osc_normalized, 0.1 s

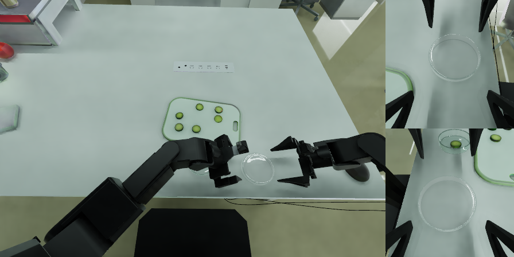R 391 -260 46, 1 79 -62, 100 -1 0, 98. L 390 -118 52, 6 -75 -66, -100 -9 2, 98. Base. Camera 218 22 577, 49 -1 -87, 1 -100 2

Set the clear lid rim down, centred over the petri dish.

[0.000, 0.000, 0.000, 0.000, 0.000, 0.000, -1.00, -0.009, -0.029, -0.010, -0.017, -0.002, -0.022, -0.98, 0.000, 0.000, 0.000]
